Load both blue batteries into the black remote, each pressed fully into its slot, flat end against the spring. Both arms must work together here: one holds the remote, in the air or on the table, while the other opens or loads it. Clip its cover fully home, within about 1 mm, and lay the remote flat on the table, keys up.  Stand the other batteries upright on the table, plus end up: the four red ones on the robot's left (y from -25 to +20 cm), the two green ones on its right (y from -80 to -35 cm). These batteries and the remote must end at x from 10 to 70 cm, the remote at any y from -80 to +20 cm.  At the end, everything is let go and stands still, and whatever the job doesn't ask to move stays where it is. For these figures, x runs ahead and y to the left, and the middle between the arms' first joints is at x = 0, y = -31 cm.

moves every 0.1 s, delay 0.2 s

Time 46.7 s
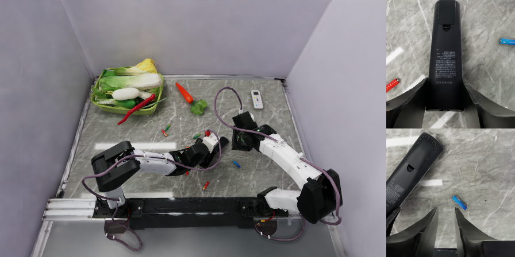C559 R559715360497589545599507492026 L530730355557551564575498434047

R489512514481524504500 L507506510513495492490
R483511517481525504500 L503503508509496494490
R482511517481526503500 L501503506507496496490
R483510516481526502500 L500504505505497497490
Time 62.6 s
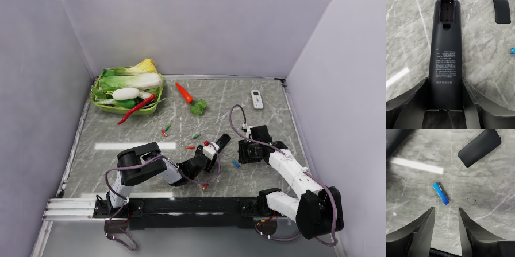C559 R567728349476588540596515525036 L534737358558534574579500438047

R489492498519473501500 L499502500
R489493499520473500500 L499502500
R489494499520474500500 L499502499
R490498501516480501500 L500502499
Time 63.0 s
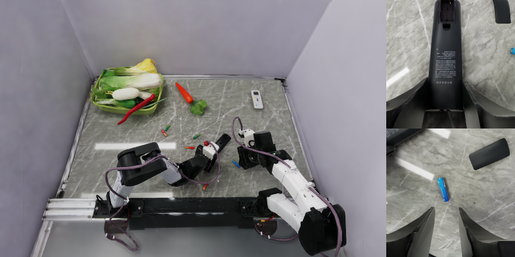C559 R566727346466582547586507550036 L534737358558534574579500438047

R490501503511486502500 L500502499
R491503505507491502500 L499502499
R492503506505494503500 L499502500
R492504506505496503500 L499502500
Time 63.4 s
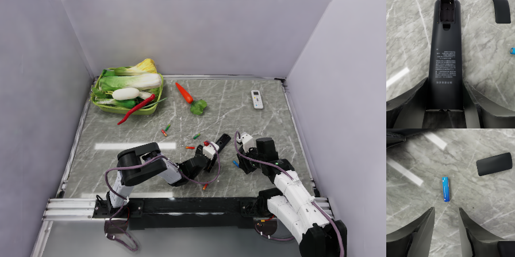C559 R565728345460577550579500562036 L534737358558534574579500438047

R492503505505496503500 L499502500
R493501505504497503500 L500502499
R493496507505497503500 L500502499
R493494507505497503500 L500502499
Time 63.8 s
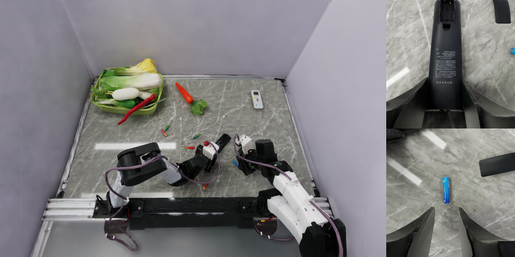C559 R565731345460577550577500563036 L534737358558534574579500438047

R492495506504497503500 L499502499
R493495506504497503500 L499502499
R494496505503498503500 L499502500
R495497503502498502500 L499502500
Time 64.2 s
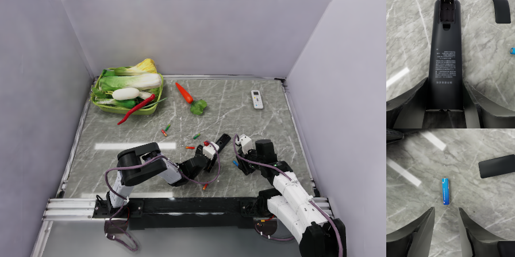C559 R565730346459575551577499564036 L534737358558534574579500438047

R497499501 L499502499
L500502499
L500502499
L499502499
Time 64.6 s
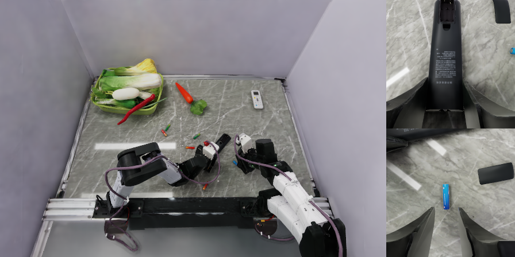C559 R564729347456573552576499565036 L534737358558534574579500438047

L499502500
R500507498 L499502500
R500512498499499500500 L499502499
R500513498 L500502499
R500511500 L500502499
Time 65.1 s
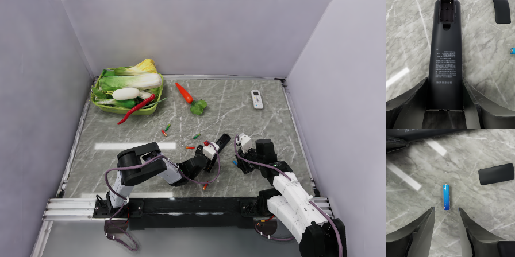C559 R564730346456573552576499565036 L534737358558534574579500438047

R500507503 L499502500
R500506503502499500500 L499502499
R500505503 L500502499
R500505503 L500502499
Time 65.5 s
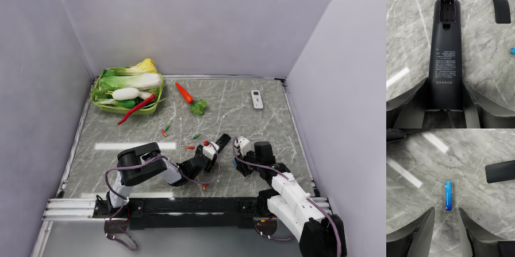C559 R564735345456574550575500566036 L534737358558534574579500438047

R501506503 L499502500
R501506503 L499502500
R501503503 L499502499
R500500503 L500502499
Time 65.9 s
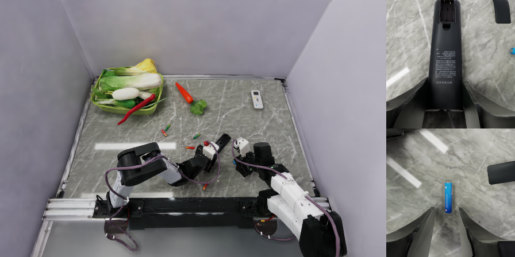C559 R564737345455575550574500567036 L534737358558534574579500438047

R500498503 L500502499
R500498503 L499502499
R501499502 L499502499
L499502499
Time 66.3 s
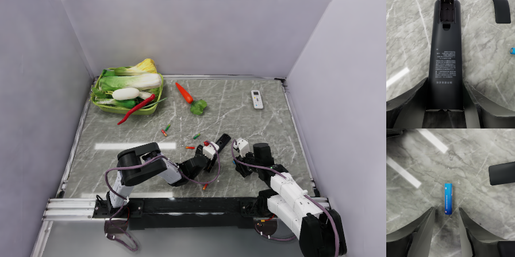C559 R563737346455574550574499567036 L534737358558534574579500438047

L499502500
L499502500
R500500500500500500464 L499502499
R500500500500501500464 L500502499
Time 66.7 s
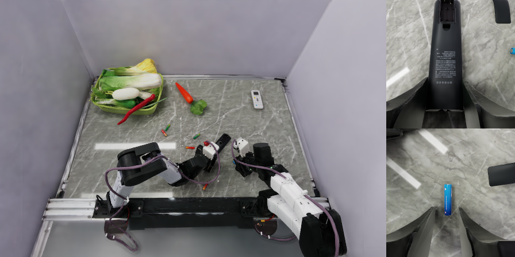C559 R563737346455574550574499567036 L534737358558534574579500438047

R500486500500501500477 L500502499
R501472500500501500491 L499502500
R499462503497504500491 L499502500
R498455507494507500491 L499502499
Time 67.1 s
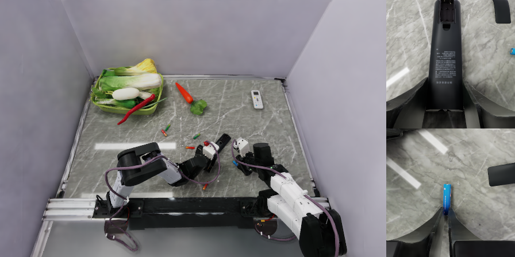C559 R563737345455574550574500567010 L534737358558534574579500438047

R496459510488513500491 L500502499
R497469509482519500491 L500502499
R497479508479523500491 L499502499
R497482510479526499491 L499502499
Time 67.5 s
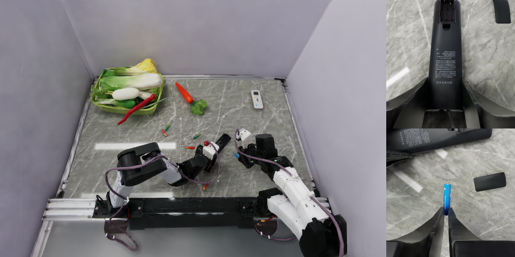C559 R561722351457575551578503562010 L534737358558534574579500438047

R498485511481528499491 L499502499
R497485512483529499491 L499502500
R498489513485530498491 L499502500
R498492513485530497491 L499502499
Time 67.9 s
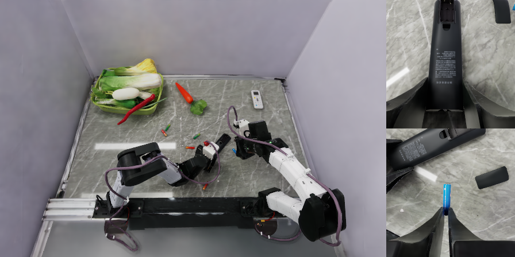C559 R559719355466584543589515543010 L534737358558534574579500438047

R498493514487530497491 L500502499
R498493515488531496491 L500502499
R497493516489532495491 L499502499
R497494517490532494491 L499502499
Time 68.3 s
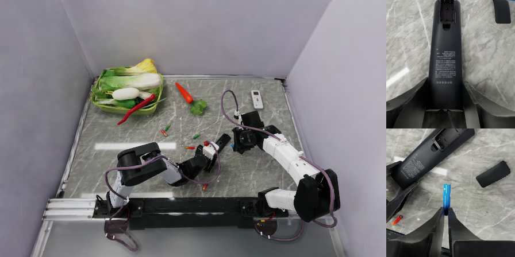C559 R557718360475589538596518521010 L534737358558534574579500438047

R497495517491532494491 L499502499
R499496516492532493491 L499502500
R499497516494533492491 L499502500
R499497517495533491491 L499502499
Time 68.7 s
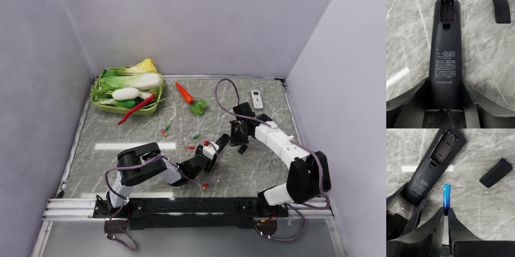C559 R554719367488594533598516490010 L534737358558534574579500438047

R499499517497533490491 L500502499
R500501517498533489491 L500502499
R501504516499533488491 L499502499
R502505515500531488491 L499502499
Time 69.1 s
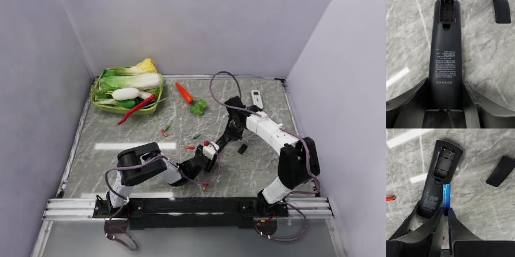C559 R551720373501595530592511463010 L534737358558534574579500438047

R505503510500525489491 L499502499
R507502506501519491491 L499502500
R508502503501513492491 L499502499
R507502502501510492491 L499502499
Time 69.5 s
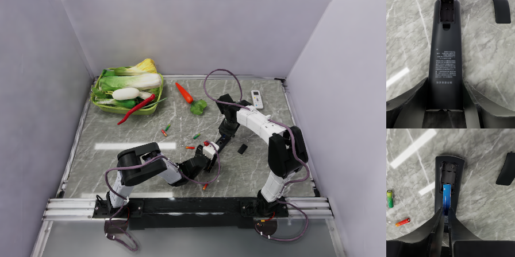C559 R550724377512596527582505443010 L534737358558534574579500438047

R506501502501507492491 L500502499
R506501501501505493491 L499502500
R506501501502503494491 L499502500
R506502501502502494491 L499502499
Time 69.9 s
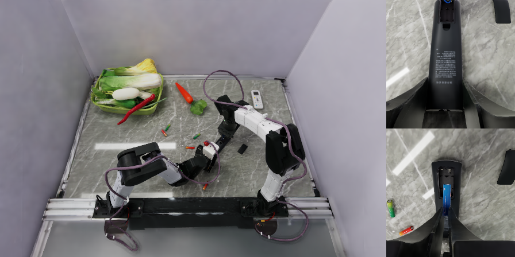C559 R550726378516596525578503438010 L534737358558534574579500438047

R506504501502502494491 L500502499
R507504500501502493491 L500502499
R508504498500502493491 L499502500
R508504497500502493491 L500502499
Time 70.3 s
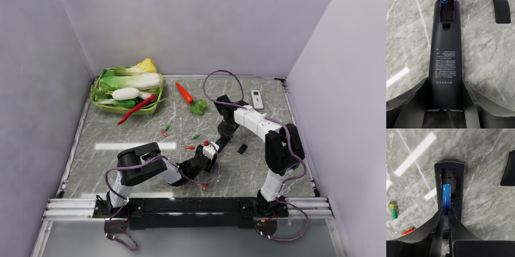C559 R549726379515595527578505438010 L534737358558534574579500438047

R508502497500502493491 L499502499
R508502497500502493491 L500502499
R508502496500502493491 L499502499
R508502496500502494491 L499502500
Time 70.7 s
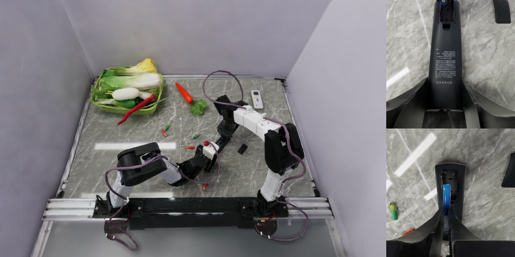C559 R549727379515595527578505438010 L534737358558534574579500438047

R507501495499502495491 L499502499
R506501495499501496491 L499502499
R504501496 L500502499
R502501497 L499502499
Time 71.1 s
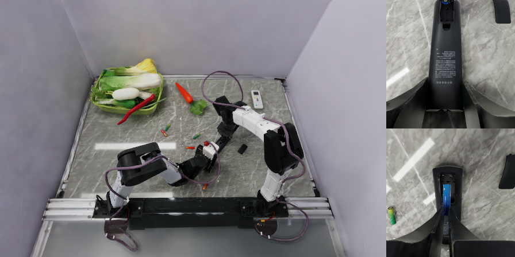C559 R551727379520594528577503437009 L534737358558534574579500438047

R500500498 L499502499
L499502500
L499502500
L499502499
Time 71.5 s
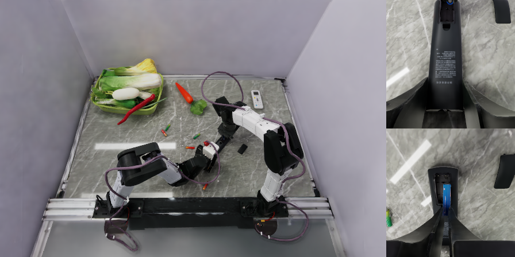C559 R552727378522594527577500436009 L534737358558534574579500438047

R498503500 L500502499
R497506499500498501491 L500502499
R497507499 L499502500
R496508500 L499502499
R494507503501497503491 L499502499
R494506504502497503491 L500502499
R494504505502497503491 L499502500
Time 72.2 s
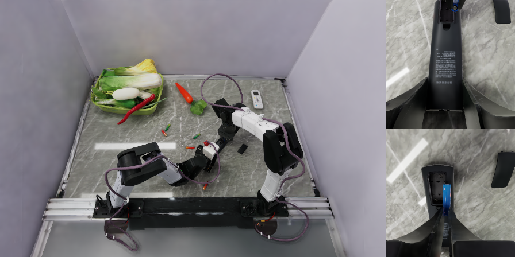C559 R552729376523594525577498437009 L534737358558534574579500438047

R495503504502498503491 L499502499
R495502502501498502491 L499502499
R496501502500498502491 L500502499
R496501502500498502491 L499502500
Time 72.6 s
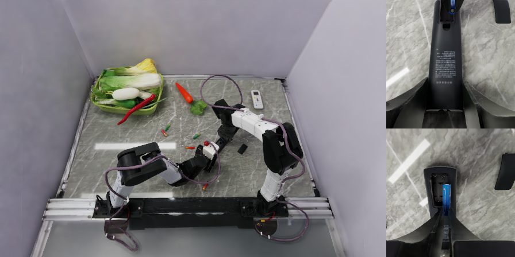C559 R552730377522594527578500437009 L534737358558534574579500438047

R496501502 L499502499
R496501502 L499502499
R497501501 L499502499
R498500500 L499502499
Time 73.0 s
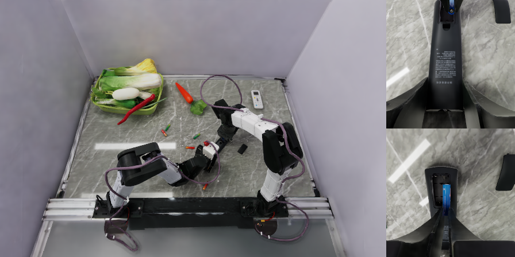C559 R551730377521594527578500438009 L534737358558534574579500438047

L499502499
L499502499
L499502500
L499502499
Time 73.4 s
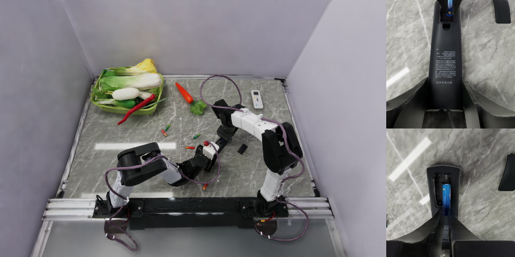C559 R551731377520594527579501438009 L534737358558534574579500438047

R500501501 L499502499
R500503502 L500502499
R500505502 L499502499
R501507502 L499502500
R501507501 L499502499
R502507502 L499502499
R502505502 L500502499
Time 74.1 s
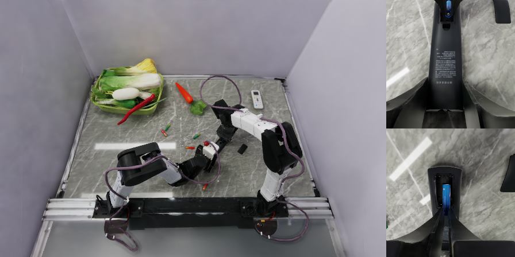C559 R550732378520594527579501438009 L534737358558534574579500438047

R501504502 L499502500
R500503502 L499502500
R500503502 L499502500
R500503503 L500502499
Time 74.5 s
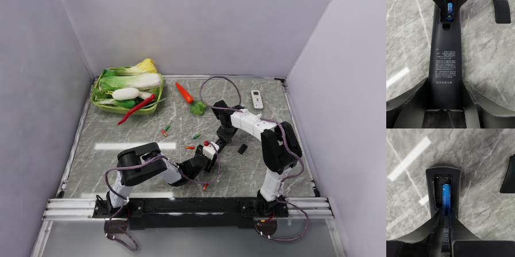C559 R551733377520594527579500439009 L534737358558534574579500438047

R500503503 L500502499
R500502502 L500502499
R500502502 L499502499
R499502502 L500502499
R499501502 L500502499
R499501502 L499502499
R499501502501499501514 L500502499
R499501502501499501509 L499502499
R499497502501500501507 L499502499
R502489499 L499502499
R502483497 L500502499
R502479497 L499502499
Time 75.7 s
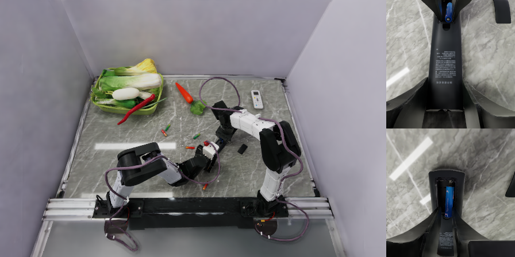C559 R550734378519594528579502439018 L534737358558534574579500438047

R501480495504502495500 L500502499
R500481494509503491500 L500502499
R501481495509503491500 L500502499
R503482495508503493500 L500502499
R508482498506504495500 L500502499
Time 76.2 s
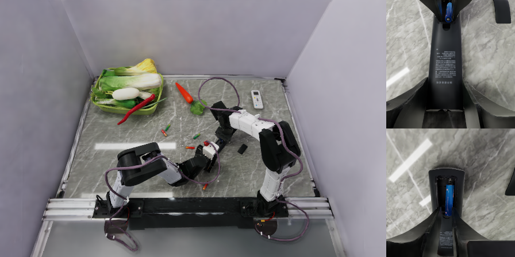C559 R549734378521593529579501439018 L534737358558534574579500438047

R510482499505504496500 L499502499
R510482499504503496500 L500502499
R509482499504503497500 L499502499
R508484498503502497500 L499502499
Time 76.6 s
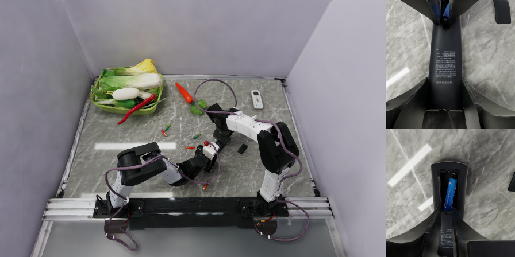C559 R548733377524592532579501439018 L534737358558534574579500438047

R506489498502501498500 L500502499
R504496497 L500502499
R502501498 L499502499
R500502499 L500502499
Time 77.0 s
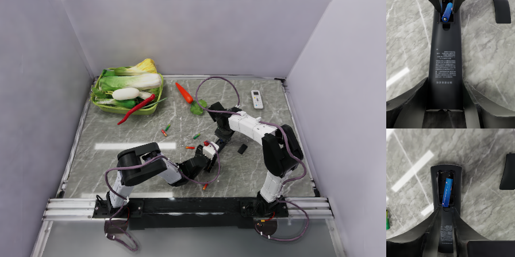C559 R550729377526590535578502438018 L534737358558534574579500438047

R500502500 L500502499
R499502500 L499502499
R499502500 L499502499
R498502500 L499502499
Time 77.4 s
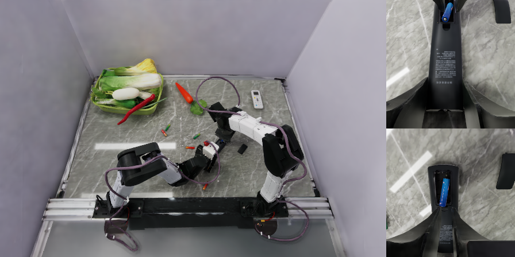C559 R550729377527590535578501437018 L534737358558534574579500438047

R499502500 L500502499
R499502500 L499502499
R499502500 L499502499
R499502500 L499502499
R499502500 L500502499
R499502500 L500502499
R499502500 L499502499
R499502500 L499502499
R499502501 L500502499
L499502499
L499502499
R499502499 L500502499
R500502499 L500502499
R500502499 L500502499
R500503499499500500489 L499502499
R499505499499500500489 L499502499
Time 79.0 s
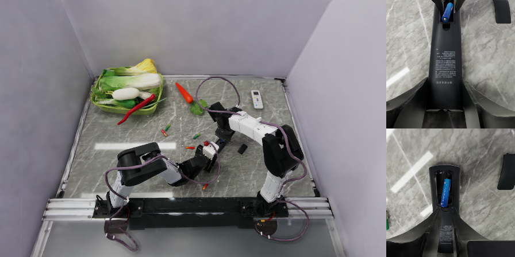C559 R550729377527590535578501437018 L534737358558534574579500438047

R499506499499500500494 L500502499
R500507499 L500502499
R499504499 L500502499
R499502500 L499502500
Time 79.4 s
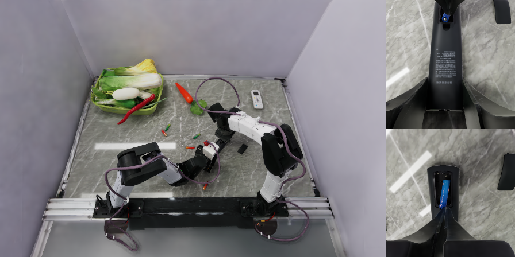C559 R550730377527590534578500437004 L534737358558534574579500438047

L499502499
L500502499
L500502499
L499502499
